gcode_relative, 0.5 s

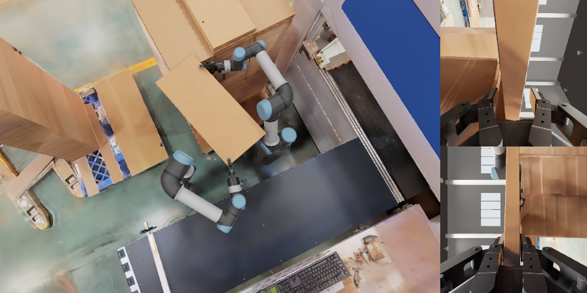R 19 -52 433, -97 22 0, 0 0 -100, 18. L -634 47 431, -32 -95 0, 0 0 100, 45. Camera 196 -194 1941, -18 8 -98, 42 91 0

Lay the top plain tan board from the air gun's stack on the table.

T1 G91 G1 X0.0 Y0.0 Z0.0 A0.0 B0.0 C0.0 S0.4
T2 G91 G1 X-1.6 Y-3.6 Z0.8 A0.0 B0.0 C0.0 S40.8
